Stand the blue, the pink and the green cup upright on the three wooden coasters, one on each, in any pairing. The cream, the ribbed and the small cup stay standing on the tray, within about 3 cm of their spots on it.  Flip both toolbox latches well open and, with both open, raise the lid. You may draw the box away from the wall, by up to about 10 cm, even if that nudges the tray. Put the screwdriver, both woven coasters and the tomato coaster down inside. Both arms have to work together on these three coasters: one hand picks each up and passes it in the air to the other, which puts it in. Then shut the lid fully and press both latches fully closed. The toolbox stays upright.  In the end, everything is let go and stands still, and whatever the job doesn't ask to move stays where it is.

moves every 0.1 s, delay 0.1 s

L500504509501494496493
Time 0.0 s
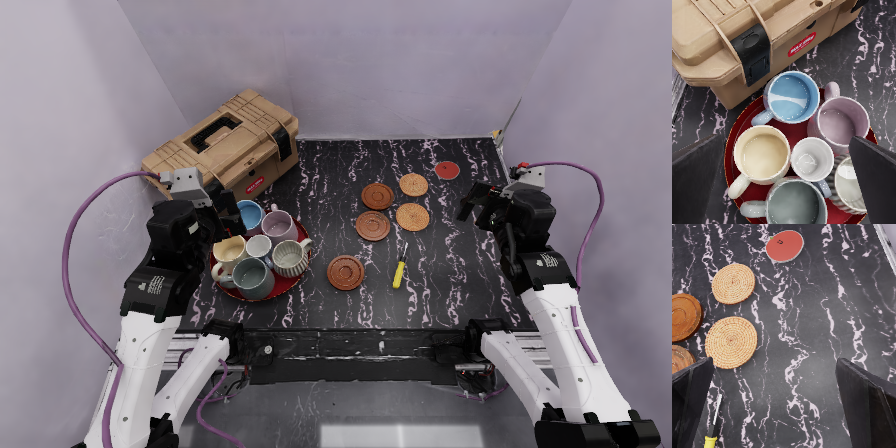C559 R589656360513537592597514480091 L433644347485537592598496518092

L500508518502488492493
L504519532502482486480
L507525542503478482485
L510535552502474480472
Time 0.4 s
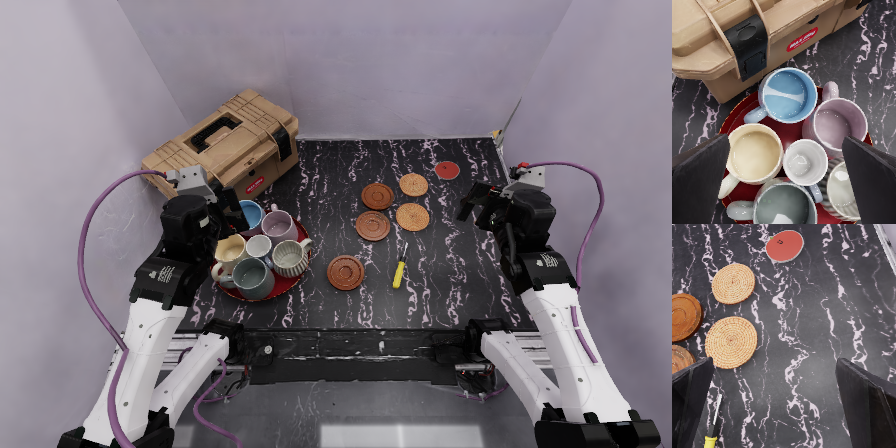C559 R589656360513537592597514480091 L435651353480543588596489527071

L511541558501472479482
L512541558500473481472
L511540555499474483484
L509530547501480487481
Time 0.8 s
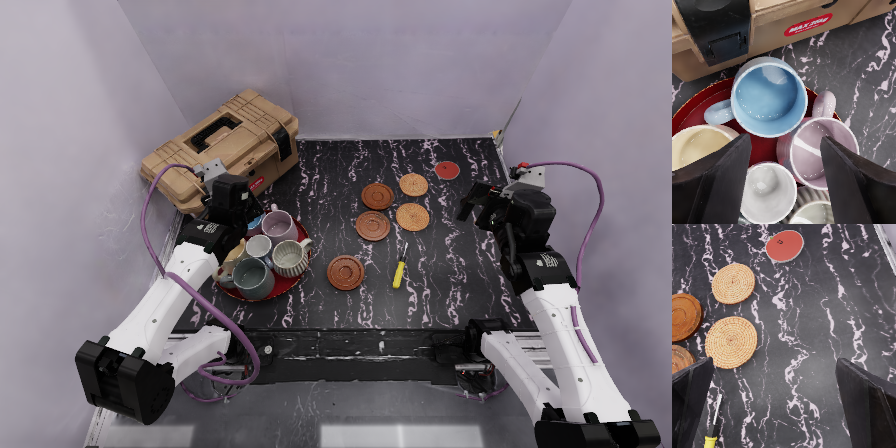C559 R589656360513537592597514480091 L440673369468559574585482550039

L507514544505484491492
L503503536508489494493
L499501528508491497500
L496494519508493498500
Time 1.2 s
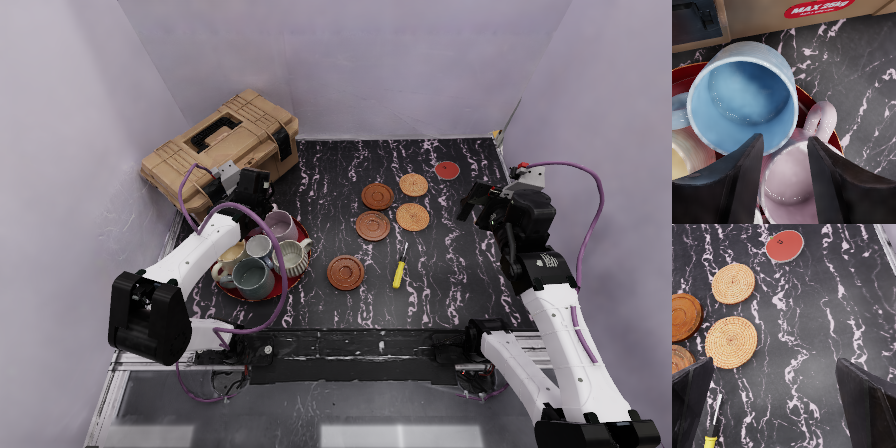C559 R589656360513537592597514480091 L442683377465564568578480559031

L496489514508495499500
L496487510507496500500
L495487508506496501500
L495489507505496501500
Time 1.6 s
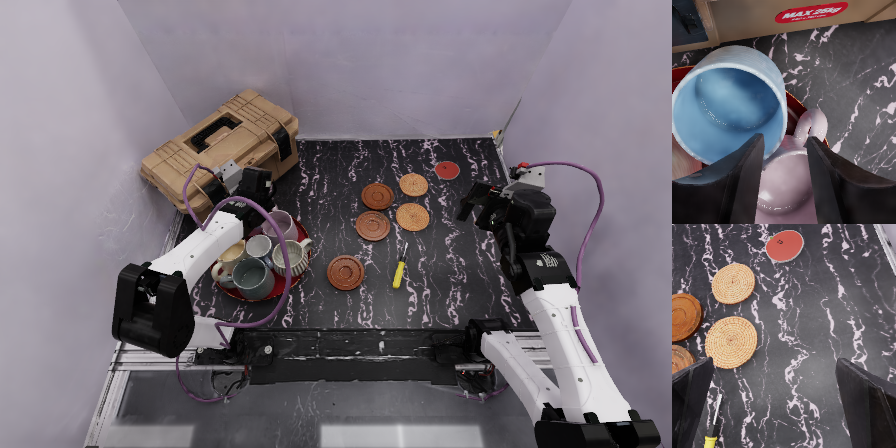C559 R589656360513537592597514480091 L443683379465563569577477559031

L494489506505496501500
L495490506505496501500
L496491505504497501500
L497493504503498500500
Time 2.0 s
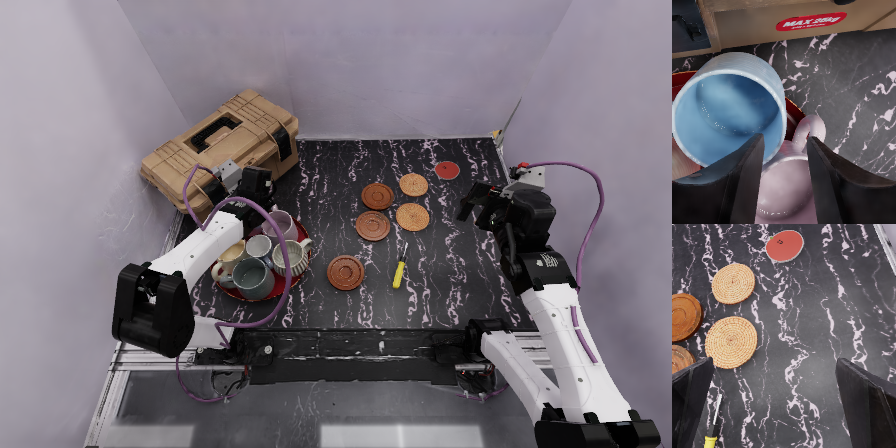C559 R589656360513537592597514480091 L442682380463561570576476561031

L499494503
L500495502
L500496502
L500498500
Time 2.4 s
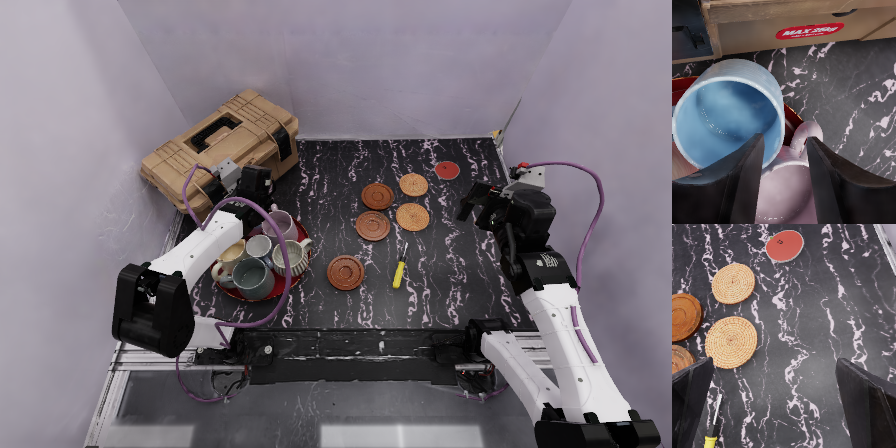C559 R589656360513537592597514480091 L441681381462560571575475561031

hold
L500504506502500500500
L500509512504500499500
L499517514504500499500
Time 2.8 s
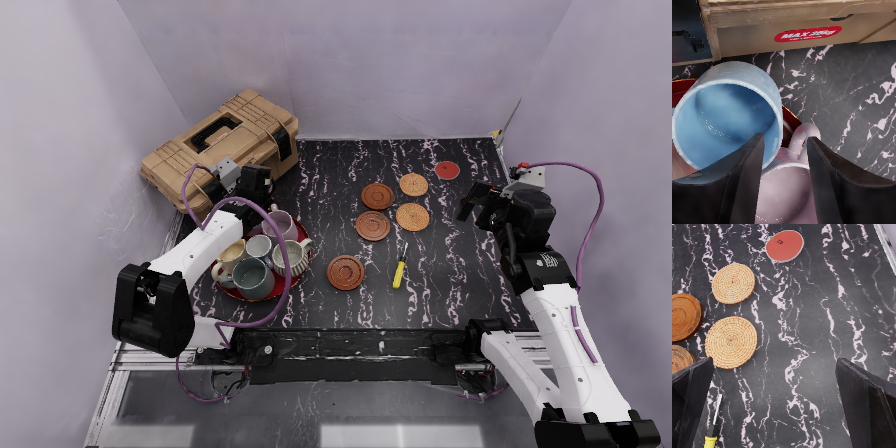C559 R589656360513537592597514480091 L441680382462558572574473561031

L497527513
L496537505496501501500
L495541500493501502500
L497533496494502502500
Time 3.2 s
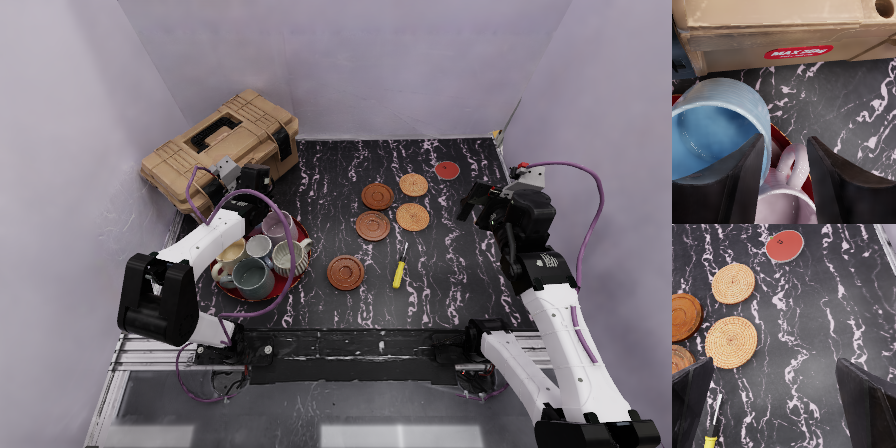C559 R589656360513537592597514480091 L440684387460556573572470562031

L500525495495503501500
L502521493495504501485
L502518494495504501485
L503518494495504501489
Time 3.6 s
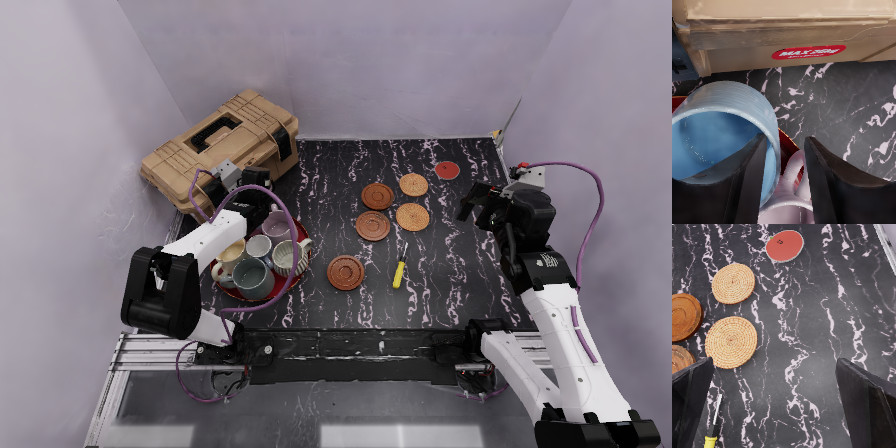C559 R589656360513537592597514480091 L438687386459556572572472563017

L505516495496504500500
L505515495496504500500
L505511496497503500500
L503506497498502500500
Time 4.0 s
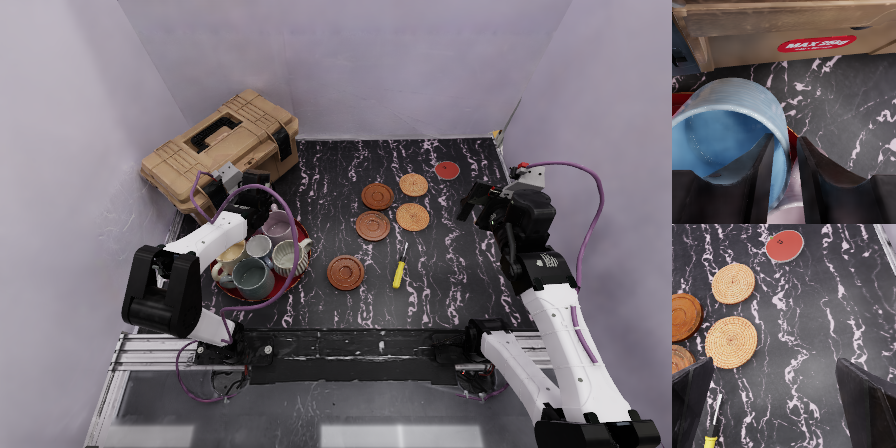C559 R589656360513537592597514480091 L439690386461558571574473562016

L501502498499501500484
L500501499499500500484
L499501499499500500491
L499500499499499501495
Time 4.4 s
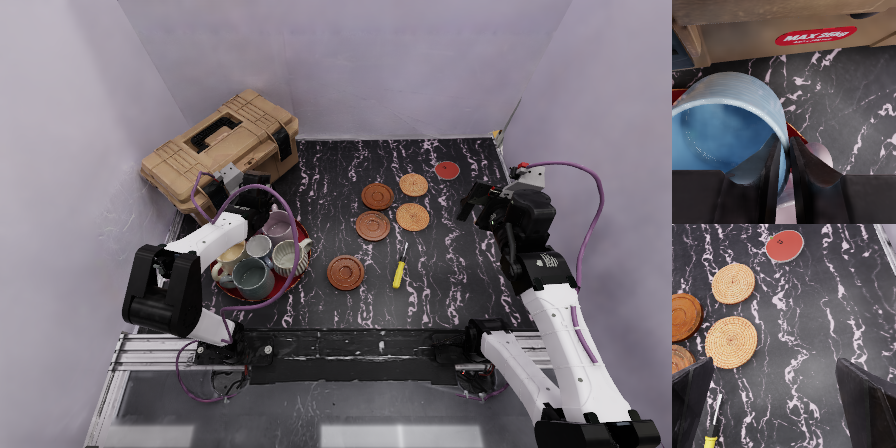C559 R589656360513537592597514480091 L440691385462558572574473561006

L499500499499499501495
L499500499499499501495
L498500499
L498500499
L498500499
L498500499
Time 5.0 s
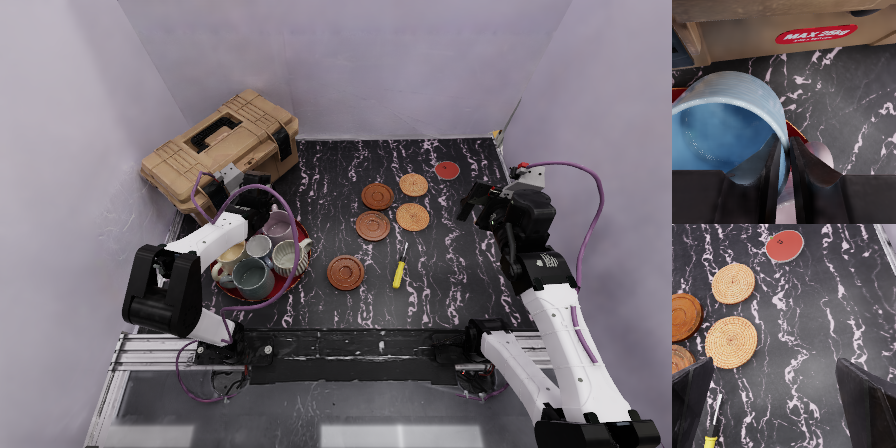C559 R589656360513537592597514480091 L440691385462559571575474561006

L498499500
L498499500
L498499500
hold
hold
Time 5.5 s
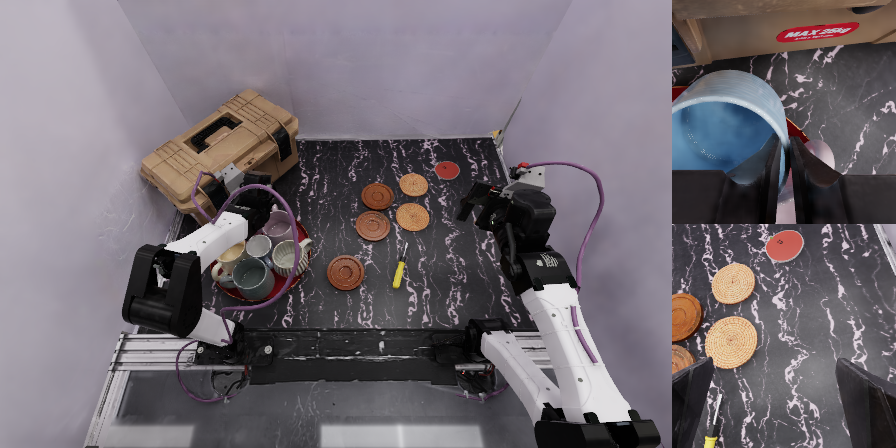C559 R589656360513537592597514480091 L440691385462559571575474561006

hold
hold
L499494496498500501496
L499488490496499501496
L500474486495499501496
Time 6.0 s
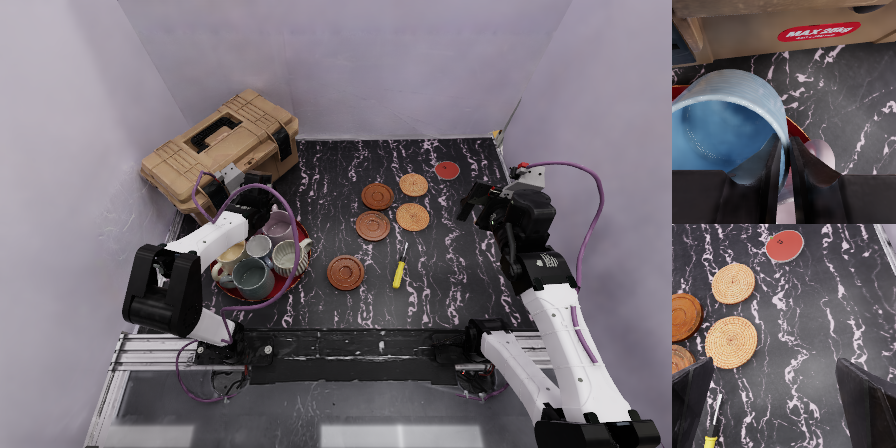C559 R589656360513537592597514480091 L440691384461561569575477562005

L501459484497499501497
L506439486
L512423487504501500497
L531421489504509500497
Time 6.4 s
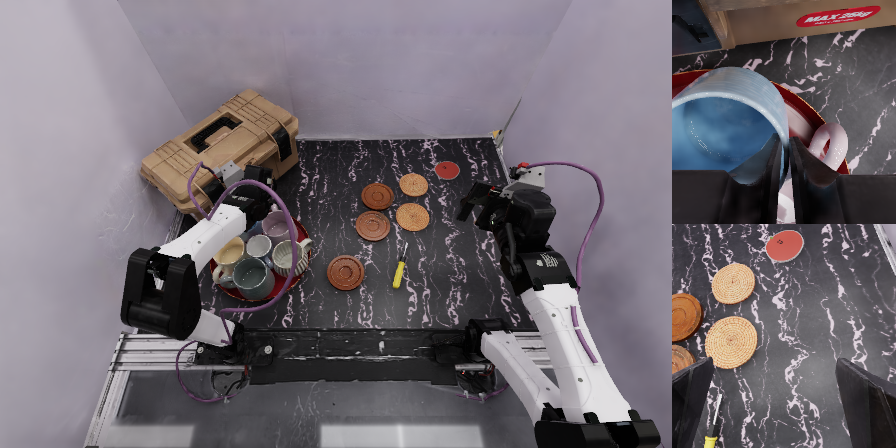C559 R589656360513537592597514480091 L441683380460566563575484564005

L546427490501518500496
L567441489497529501496
L586449490494538500496
L599463491492545499496
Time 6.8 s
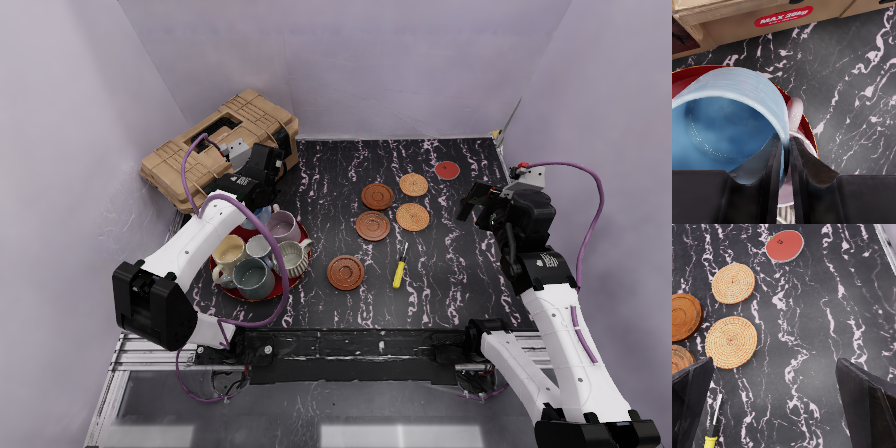C559 R589656360513537592597514480091 L456664378472566569586486548005

L601475492490547500496
L600488490489548501496
L599493489490548501496
L600498488491549500496
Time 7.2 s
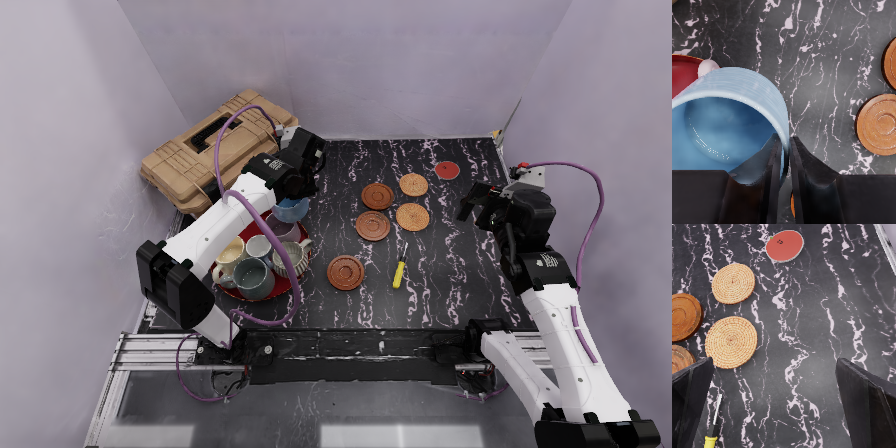C559 R589656360513537592597514480091 L486663376499576565599493510005

L600501487491548499496
L596507488492546498497
L593511489493545497496
L582516489494540496496
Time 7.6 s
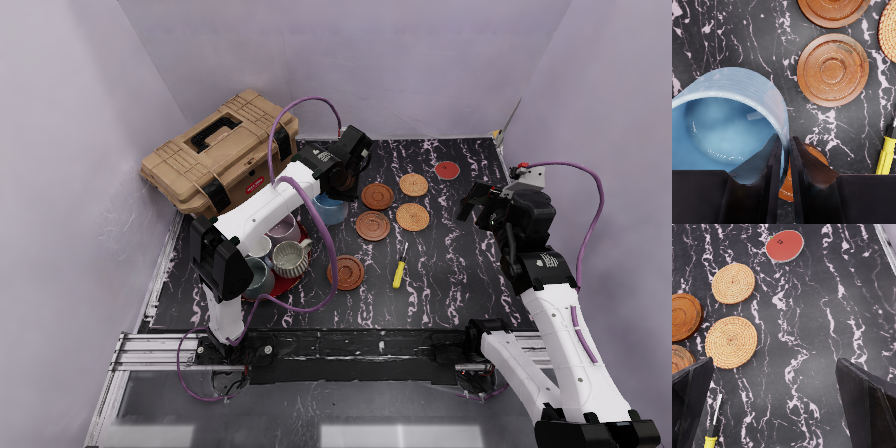C559 R589656360513537592597514480091 L514671375520584550595495470005

L573516490494536496497
L561509492497529494497
L553501495499524493497
L542494497501518492497
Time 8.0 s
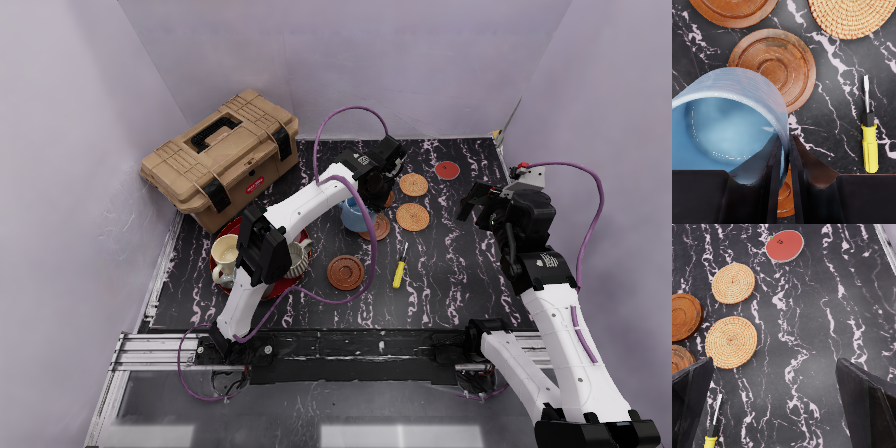C559 R589656360513537592597514480091 L531683373529589535584493447005

L535490499503514491497
L525493498503510491497
L517497496502508492497
L516493497503506492497
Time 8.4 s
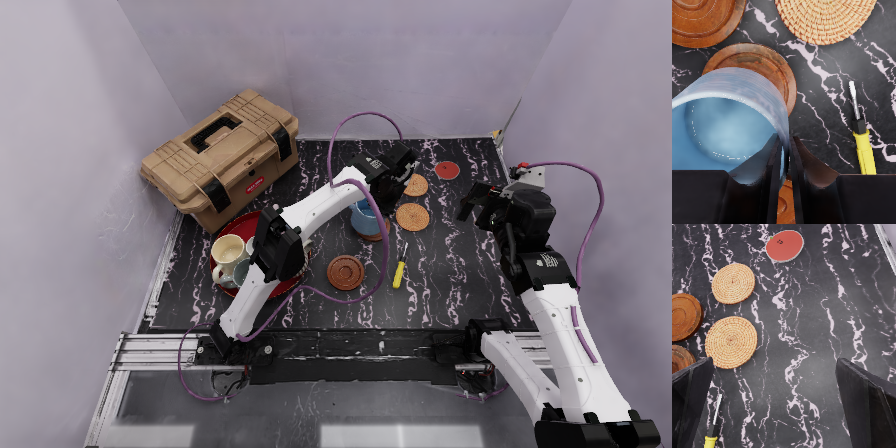C559 R589656360513537592597514480091 L535688373531589532580493441005

L515488497503506492497
L517479499504506490497
L518477500505505490497
L517477499504505490497
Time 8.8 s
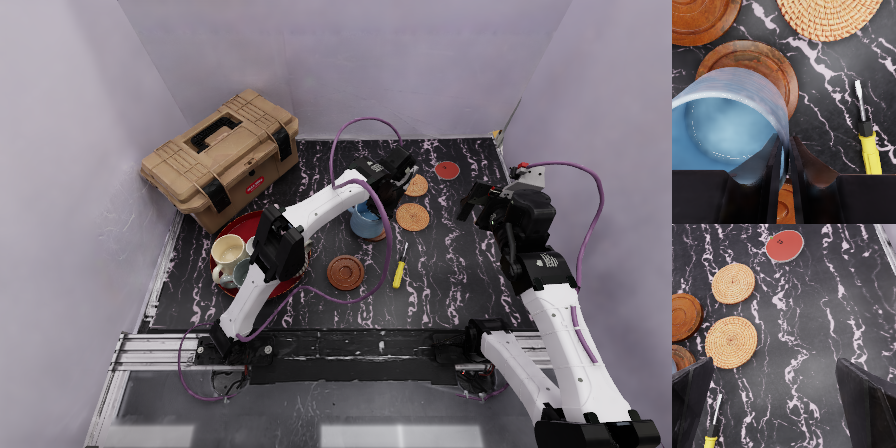C559 R589656360513537592597514480091 L535690373531590531580493441005

L516478499504505490497
L514479498504505491497
L511479499503504493497
L506479500503502494497
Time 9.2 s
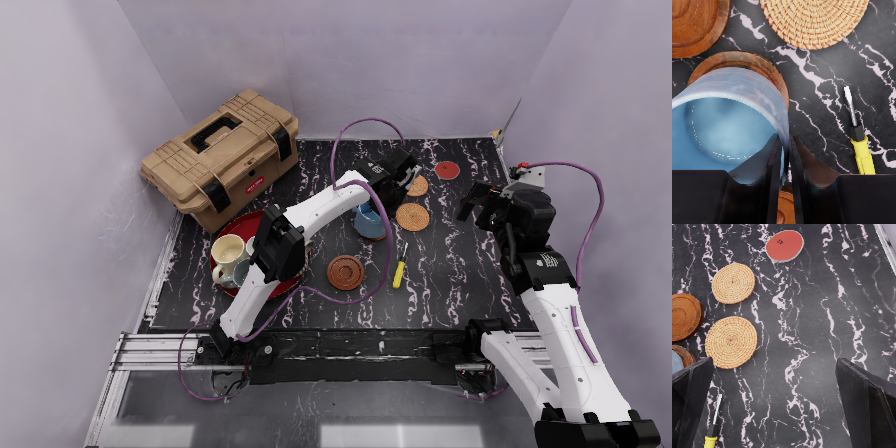C559 R589656360513537592597514480091 L538691372535589530578490438005

L503479501503501495496
L502481503503500496497
L501488503502500498497
L499499502
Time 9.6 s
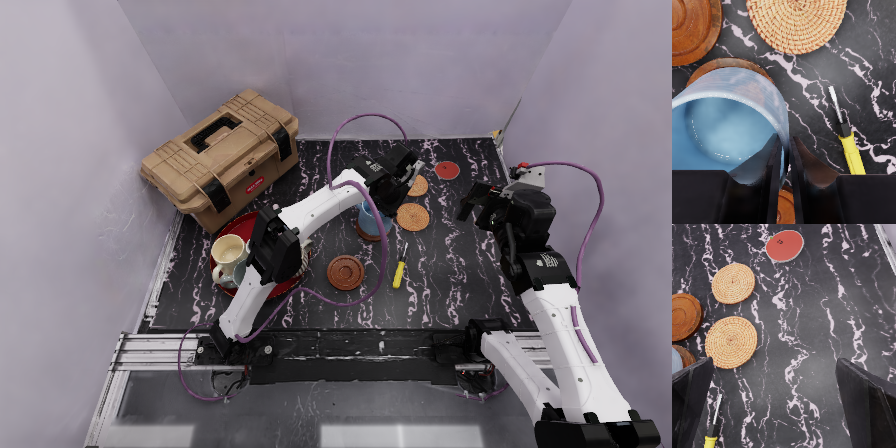C559 R589656360513537592597514480091 L539684372541586532576488436005

L499506502
L499507502
L499507502
L499506502
L500506501
L499508500
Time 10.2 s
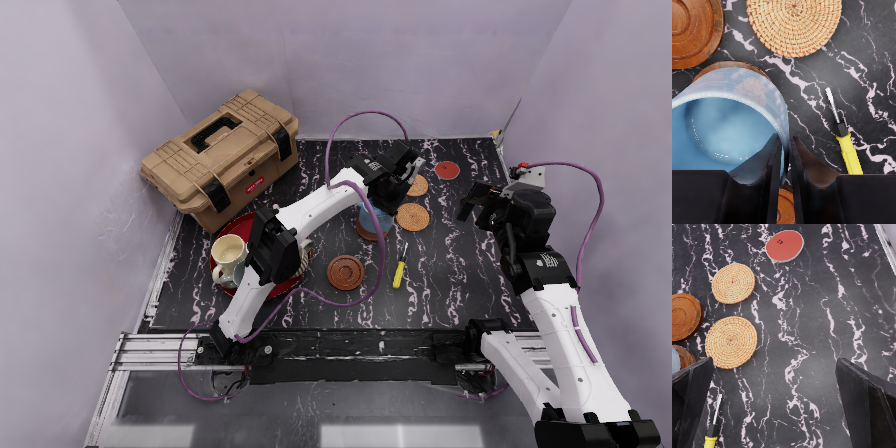C559 R589656360513537592597514480091 L540682373542585533576488436005

L499511499498499503497
L498512499498499503497
L498511499498499503497
L498506500
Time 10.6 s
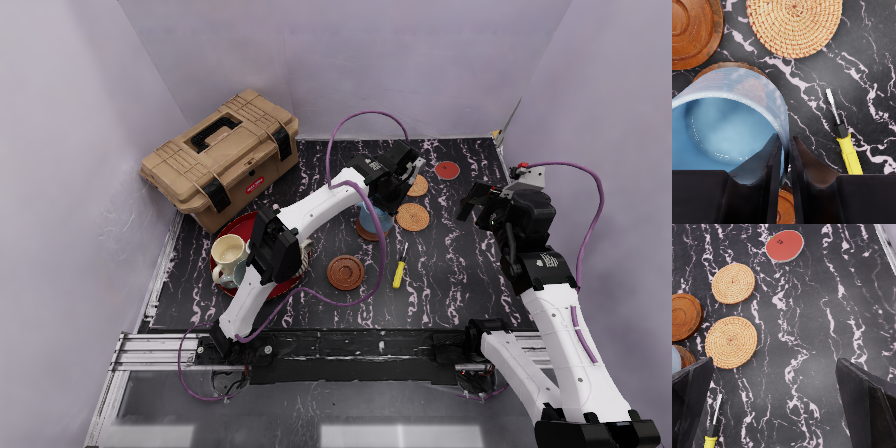C559 R589656360513537592597514480091 L540685373540586532576488436005

hold
L499497501
L500497501
L500497501
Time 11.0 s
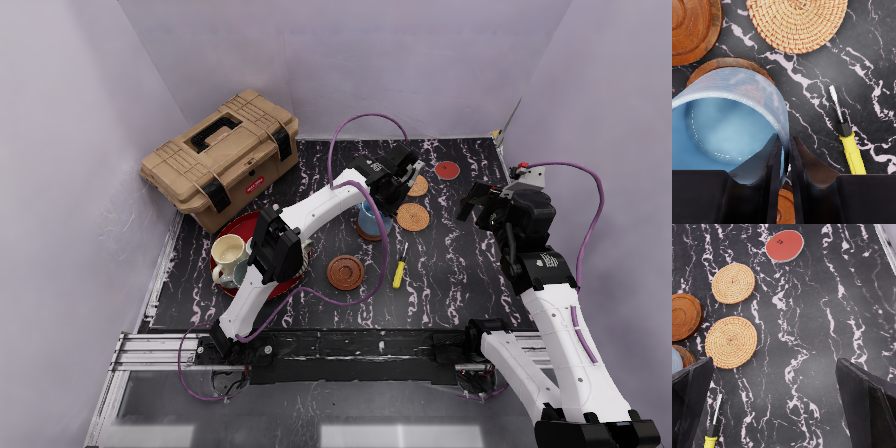C559 R589656360513537592597514480091 L539686372539587531576488436005

L500497501
L500497502
L500497501
L500497501
hold
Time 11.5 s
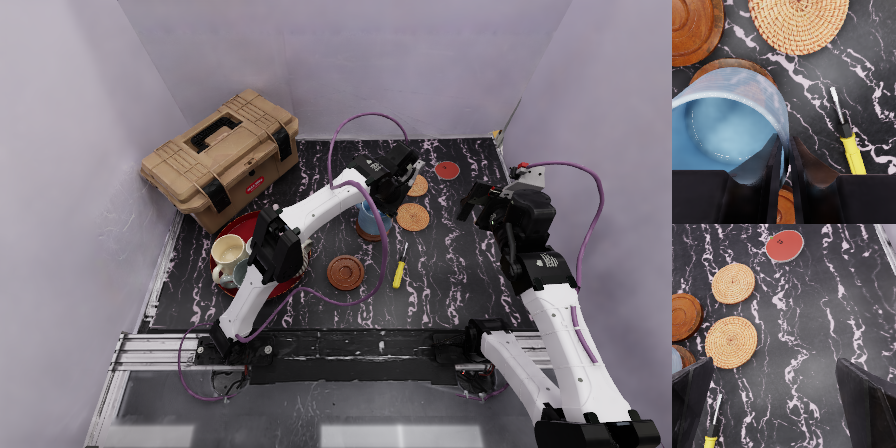C559 R589656360513537592597514480091 L539685373539587532577489437005

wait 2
L504500504504500497497
L507501508508500495496
L506508507509500495497
L503510503509500496497
L502505501507501496497
